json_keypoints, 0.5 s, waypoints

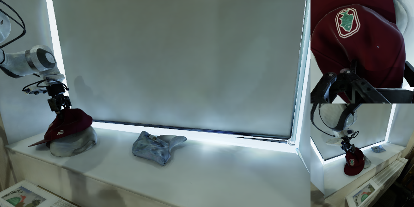R 702 231 124, -2 -22 -98, 96 28 -8, 73. Camera 55 -437 338, 94 28 -21, 27 -96 -6
{"arm": {"points": [704.4, 257.6, 241.3, 657.3, 218.2, 128.2, 746.2, 244.1, 120.4]}}

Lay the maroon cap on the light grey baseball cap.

{"arm": {"points": [706.2, 256.8, 241.0, 678.3, 224.6, 125.7, 729.3, 239.4, 121.5]}}
